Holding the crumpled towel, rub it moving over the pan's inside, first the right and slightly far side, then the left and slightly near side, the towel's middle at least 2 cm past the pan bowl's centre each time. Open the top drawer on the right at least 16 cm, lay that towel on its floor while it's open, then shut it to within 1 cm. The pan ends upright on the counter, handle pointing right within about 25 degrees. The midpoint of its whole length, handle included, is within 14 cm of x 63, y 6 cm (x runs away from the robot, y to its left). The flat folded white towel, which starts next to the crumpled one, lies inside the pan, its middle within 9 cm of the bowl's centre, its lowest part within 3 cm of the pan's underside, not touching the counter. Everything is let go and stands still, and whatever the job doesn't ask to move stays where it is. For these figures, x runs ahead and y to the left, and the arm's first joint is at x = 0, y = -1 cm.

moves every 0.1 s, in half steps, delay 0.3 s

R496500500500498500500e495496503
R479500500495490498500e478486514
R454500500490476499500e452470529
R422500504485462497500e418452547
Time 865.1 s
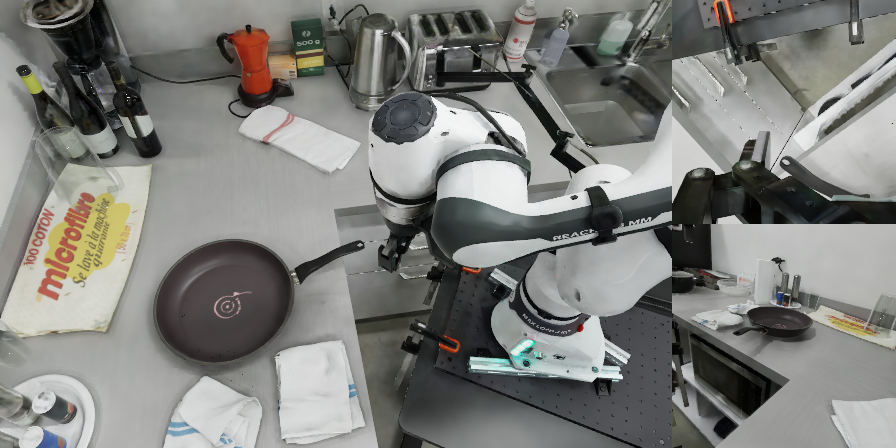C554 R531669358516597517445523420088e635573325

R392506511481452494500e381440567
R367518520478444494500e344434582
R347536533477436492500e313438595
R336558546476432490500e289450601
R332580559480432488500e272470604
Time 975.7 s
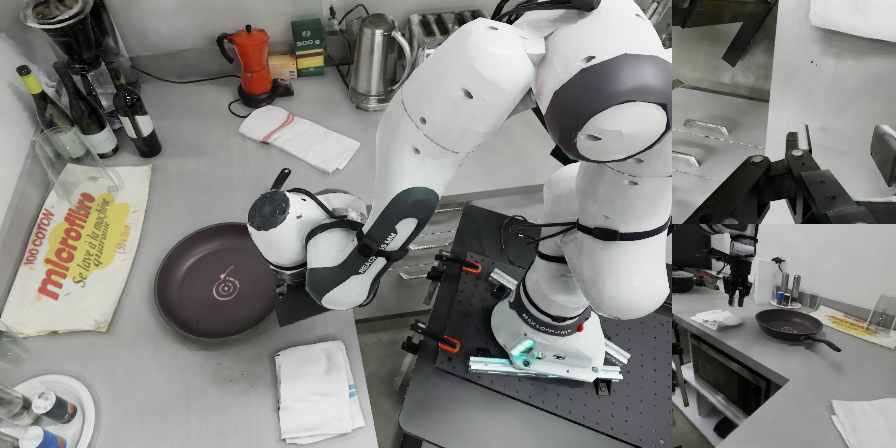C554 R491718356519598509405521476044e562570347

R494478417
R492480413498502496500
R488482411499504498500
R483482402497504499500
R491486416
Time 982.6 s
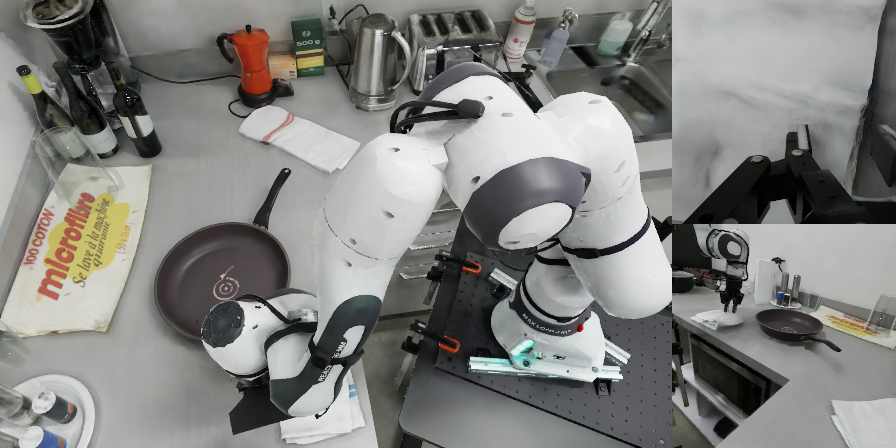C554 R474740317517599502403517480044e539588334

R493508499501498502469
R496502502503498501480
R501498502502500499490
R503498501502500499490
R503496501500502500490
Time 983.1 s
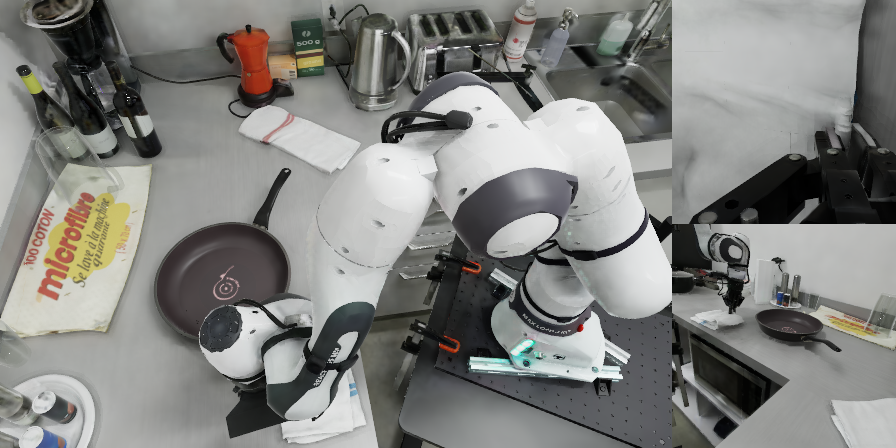C554 R471743316515599502404516478010e537590333

R504496503
R504498503
R503498501
R504496500
R504496500
R504498500
R504498500
R504498500
R504498500
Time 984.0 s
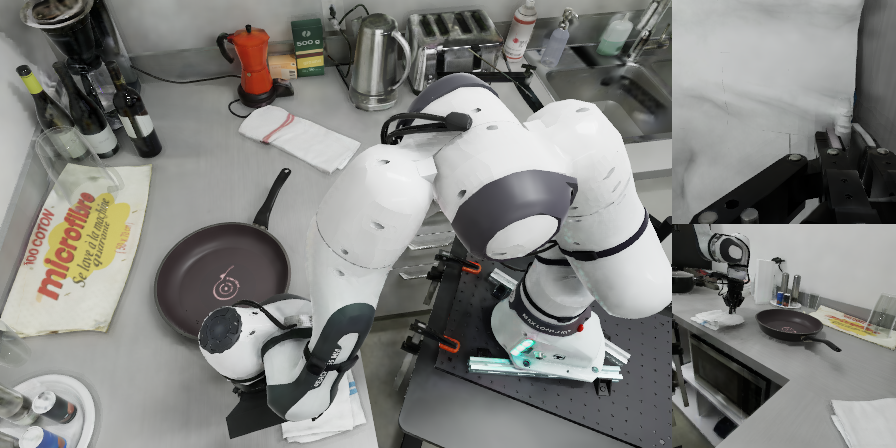C554 R471743317515599503404516478010e537590333

R504498500
R504498500
R504496500
R504496500
R503496501
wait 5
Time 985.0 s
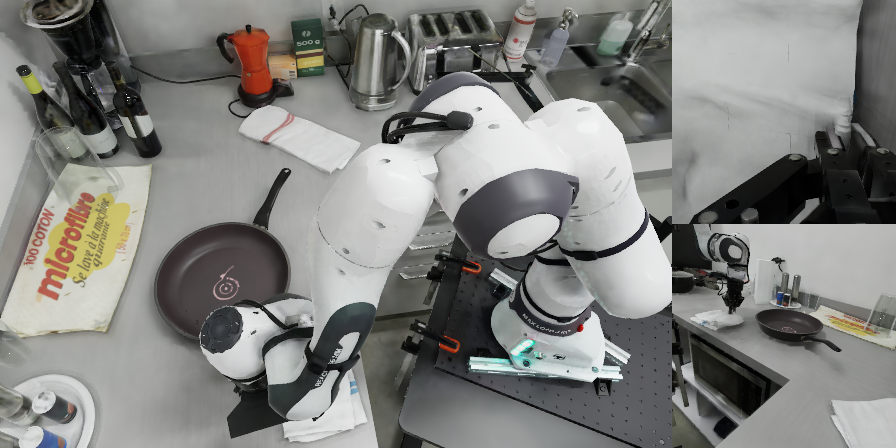C554 R472743317515599503404516478009e538590333

hold
R499486498500502500490
R498470496500506500490
R499428498501514502490
R501390497502522504490
R506356499501528502490
R511334499501532502490
R515328499499534503490
R518330499499536503490
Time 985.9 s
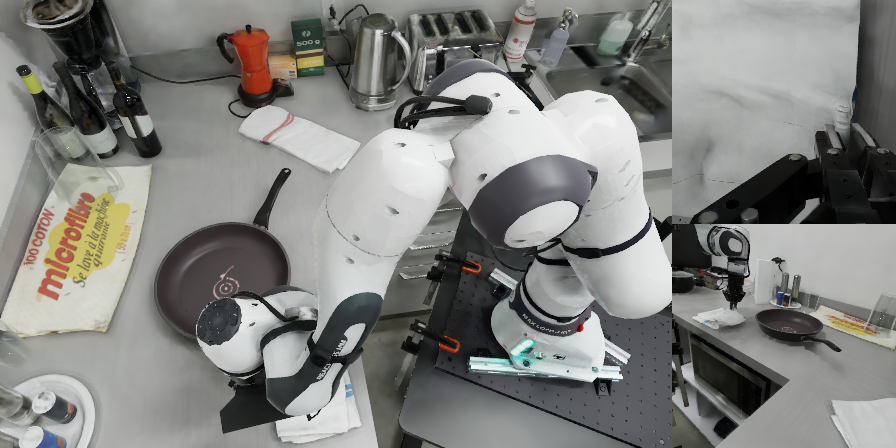C554 R470734317513599502402513485009e542585334

R516346509499536503490
R513362520499536503491
R506390545499534503490
R498410563498534501491
R492442577498530501491
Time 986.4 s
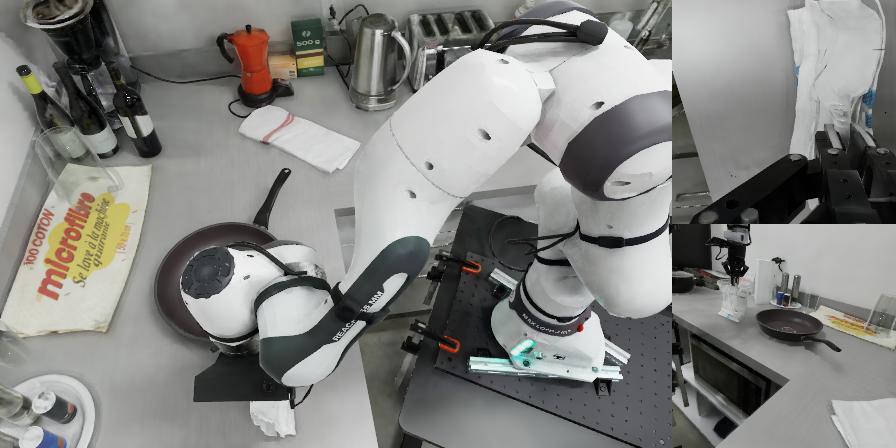C554 R469704318508600501400508505009e559572338

R490464585497526499491
R487480585497522499491
R484490584497522499491
R481492583497520499491
R477492583497518499491
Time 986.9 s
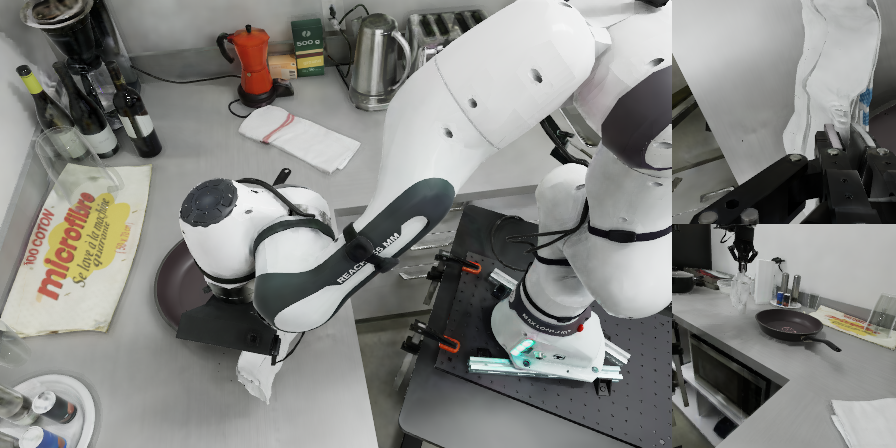C554 R467690332504600501403504523009e568567343

R477492558496514500491
R470494557496512502491
R463498561496512502491
R457500567496512502491
R445514575496512502491
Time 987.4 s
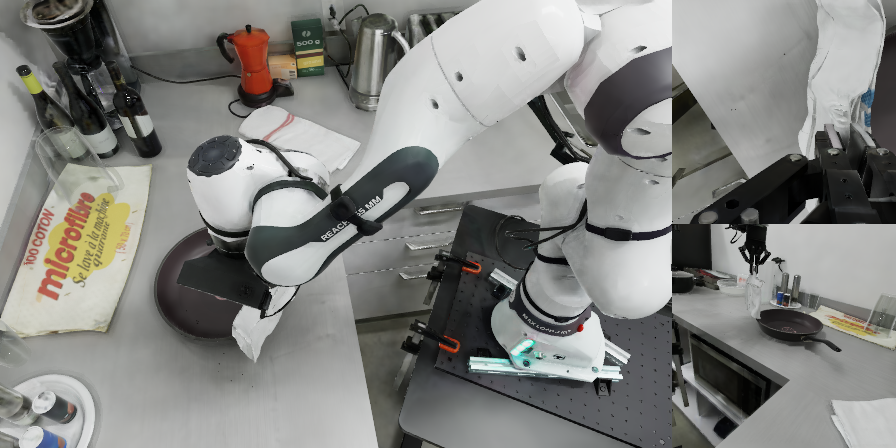C554 R465690349504600501407503535009e568567346

R436526576496510502491
R438530558496508502491
R429546550496504502491
R423558542496502502491
R429552529
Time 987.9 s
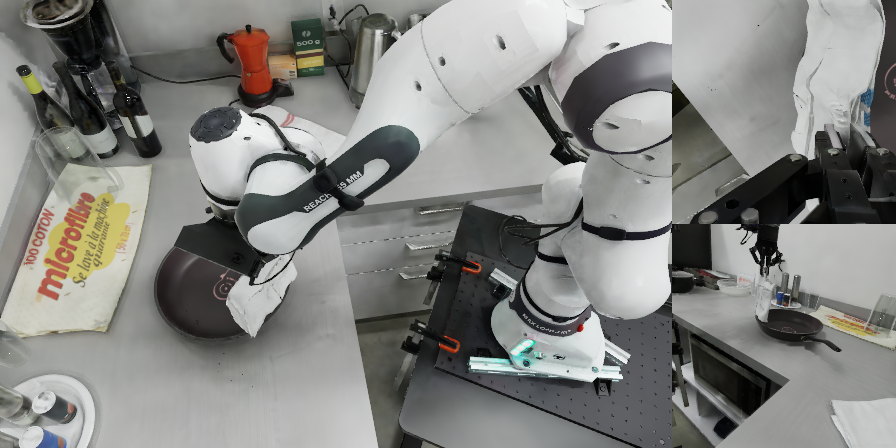C554 R462690363503600500410502544009e565568348

R424562528
R420568525
R426558520
R418562524
R410564526
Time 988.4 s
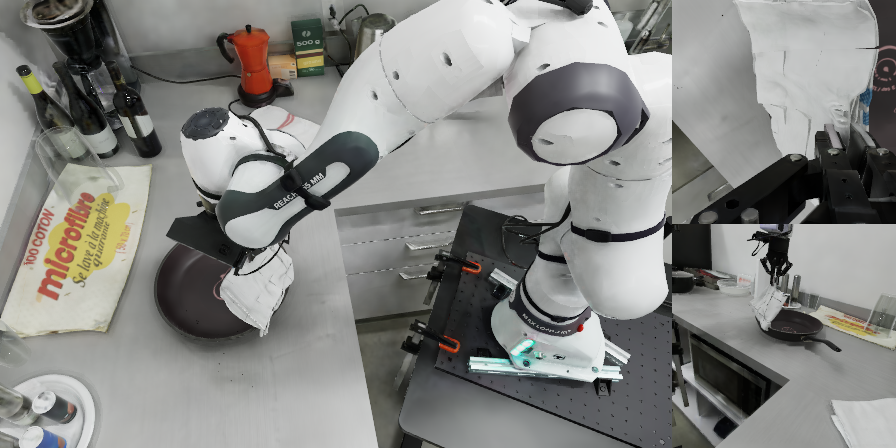C554 R455698370502600500411502546009e556574350

R418552522
R411554525
R405554527
R417544520
R414550522
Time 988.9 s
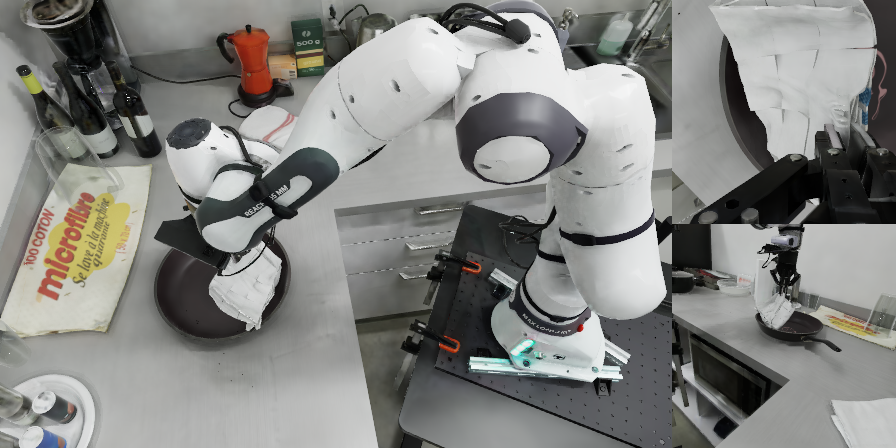C554 R446707376502600500412502547009e545581351

R412556523
R426546515
R424556516495496498491
R424566514494496497491
R420576516494496497491
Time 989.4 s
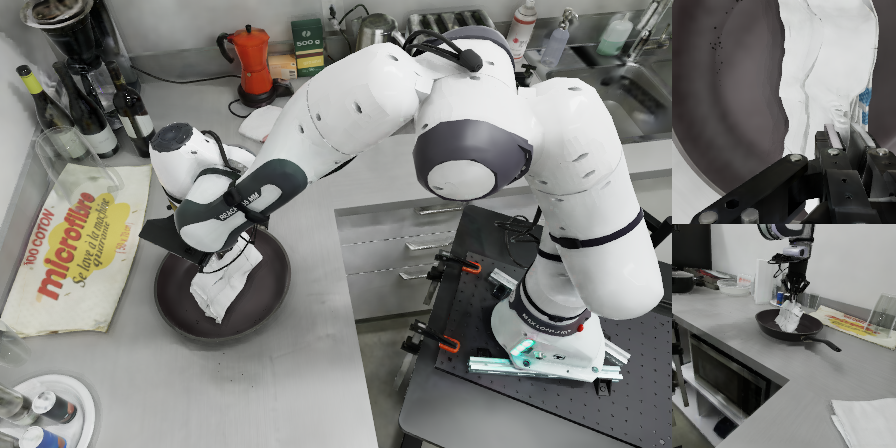C554 R435713382500600501412500547009e536591353

R420586516494496497491
R435572510494496497491
R444570506494496497491
R452564499494496497491
R457560496495496498491
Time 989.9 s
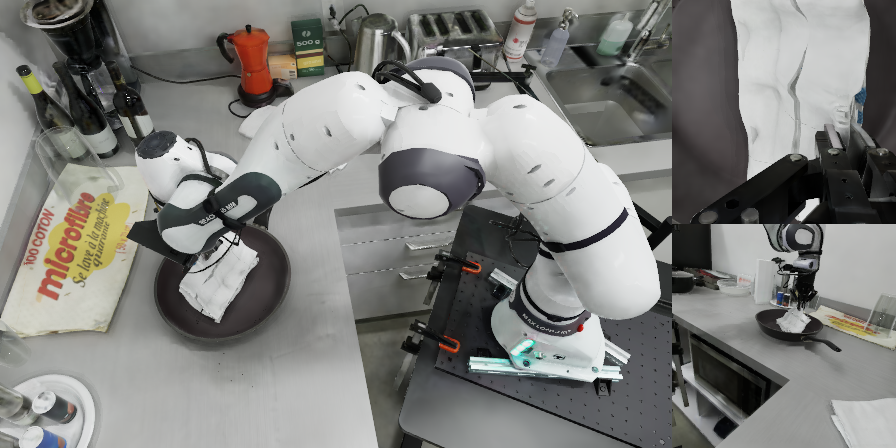C554 R425723387500600501412500547009e528603356

R462556493495494498491
R467552490495494498491
R472546490494496497491
R475540488494496497491
R477536487494496497491
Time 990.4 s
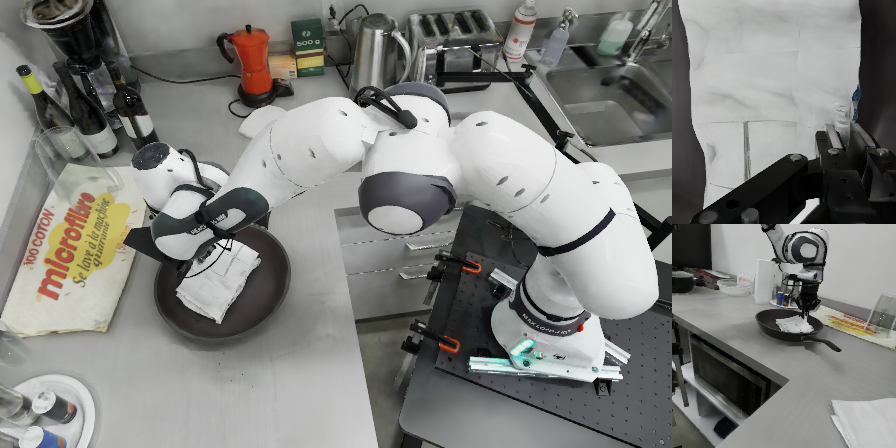C554 R420732389501600502412500547009e523614358

R479534486495496498491
R482530487495496498491
R483528486494496497491
R485528485492496498491
R487524484492496498531
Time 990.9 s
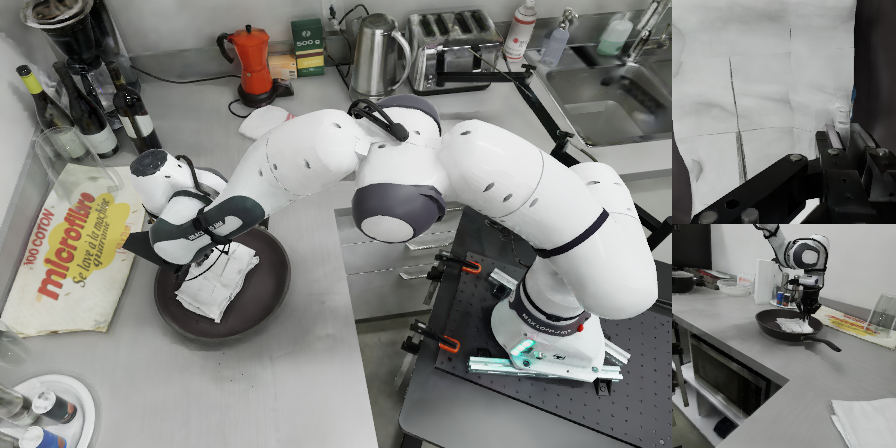C554 R418736390501600502412500547009e521619359

R489522483492496498531
R489520483494496497530
R490518482494496497520
R490516482494496497511
R492518481495496498500
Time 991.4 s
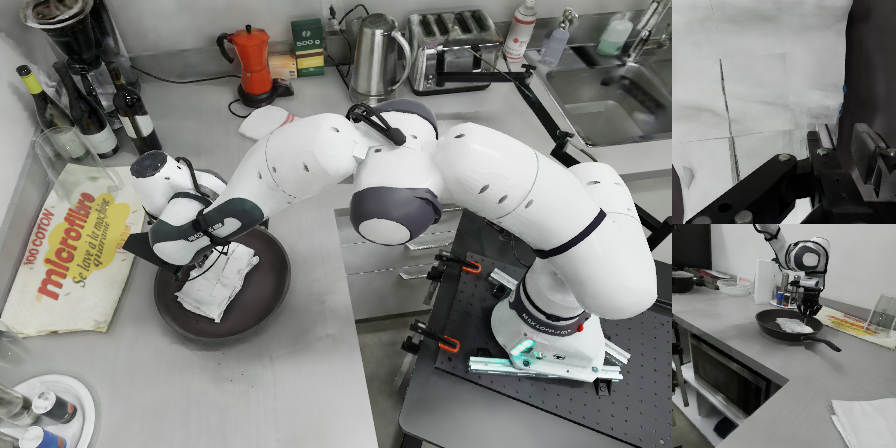C554 R417738391501600502412500547024e521622359

R491514487495496498500
R491508491
R491500496
R493496499
R496496502
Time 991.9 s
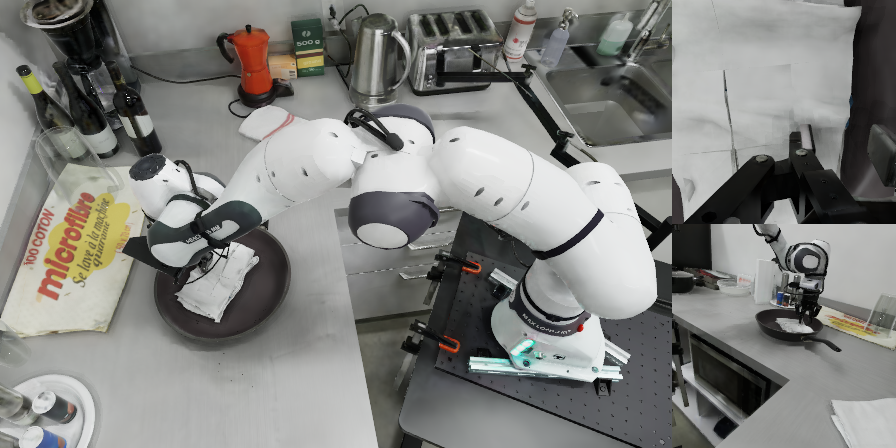C554 R416740389502600499411502546040e520624359

R501496502
R504498503
R505500502
R504500500
R504500500
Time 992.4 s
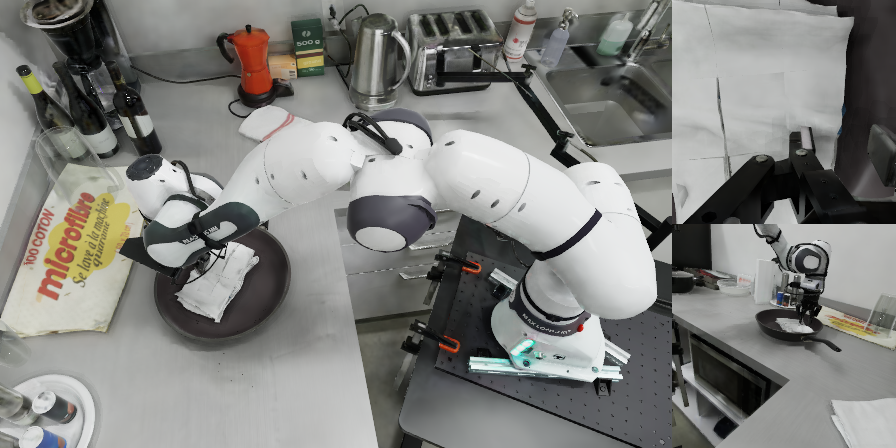C554 R415740389502600498411502546040e520625359

R504500500
R504500498
R504500498
R504500500
R504500500
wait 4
R500496500
R502480499
R505466497
R511426494
R518390490
R525360487
R535342485
R540340485
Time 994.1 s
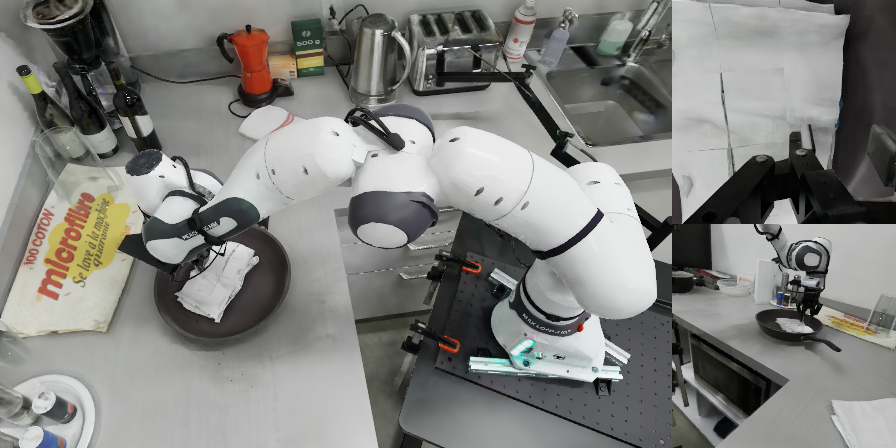C554 R415736389501600498411502546040e521622359

R543346488
R541380491
R535414497504500495500
R528456501505500497500
R521484505507500496500
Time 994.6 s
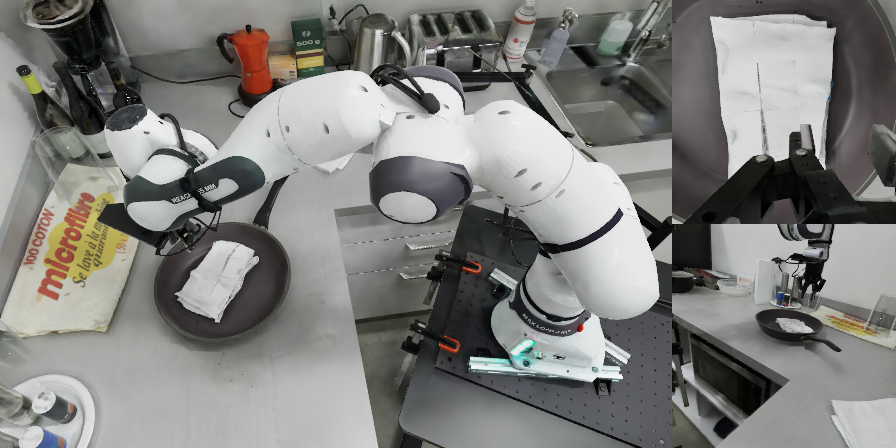C554 R417708386500600497411502546040e527605357

R515498508507498496500
R509502509507498496500
R506500511508498498500
R504496511508500498500
R501496511506500499500
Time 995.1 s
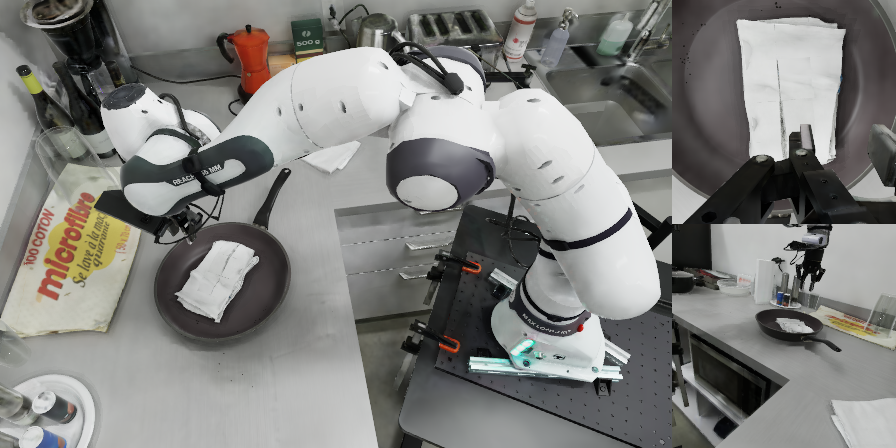C554 R420700384501600496411503546040e531598356

R501496506
R499496503
hold
hold
hold
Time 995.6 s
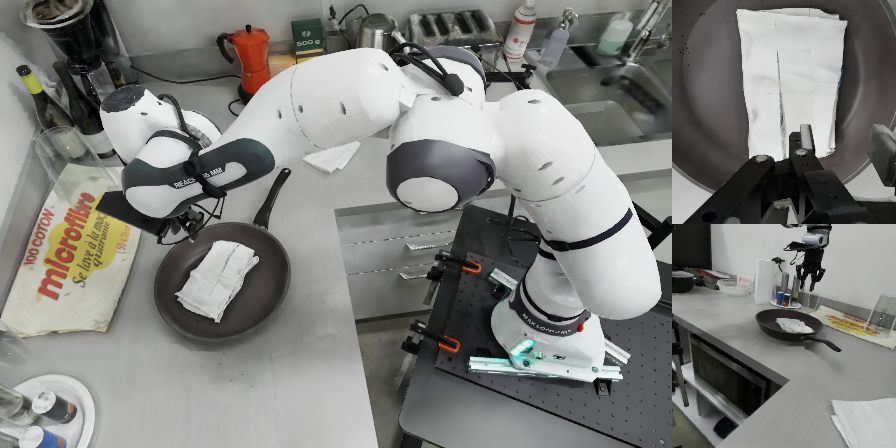C554 R421700386502600498411502545040e531598355

hold
hold
hold
hold
hold
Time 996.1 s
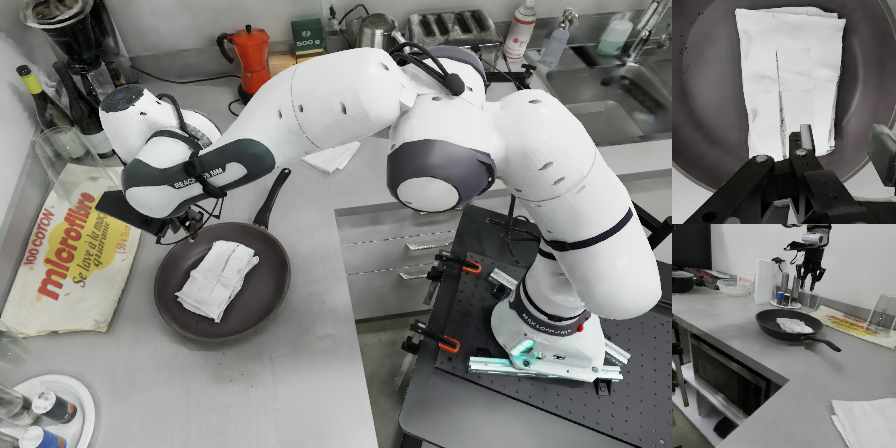C554 R421700386502600499411502546040e531598355

hold
hold
hold
hold
hold
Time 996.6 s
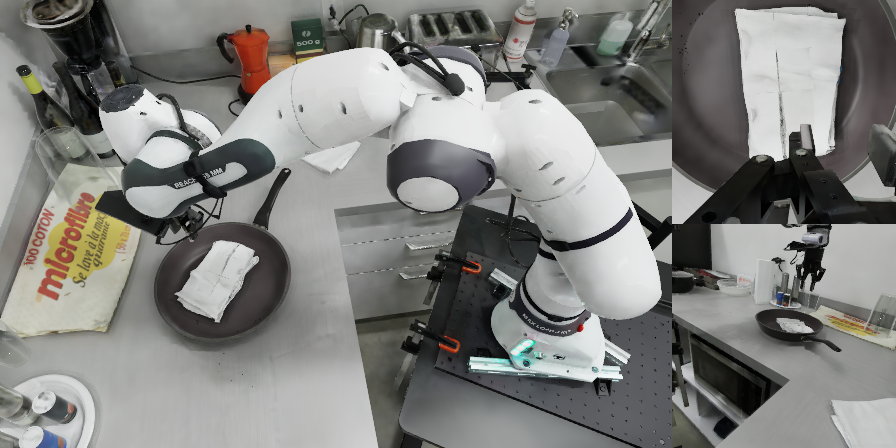C554 R421700386502600499411502546040e531598355

hold
hold
hold
hold
hold
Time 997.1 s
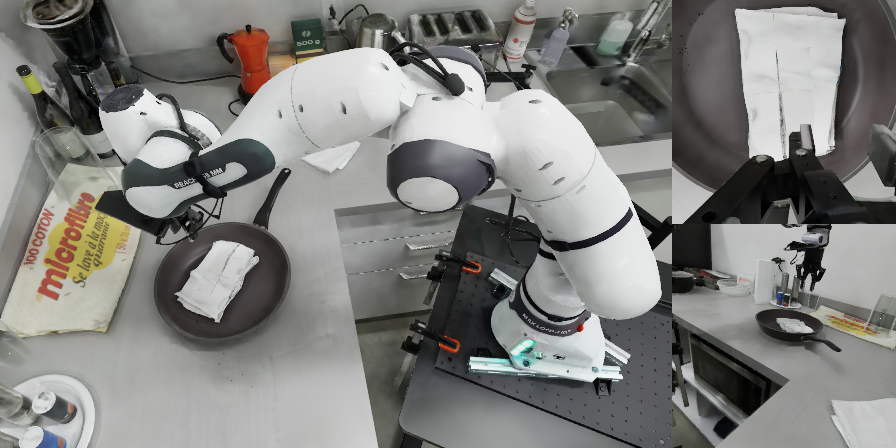C554 R421700386502600499411502546040e531598355

done
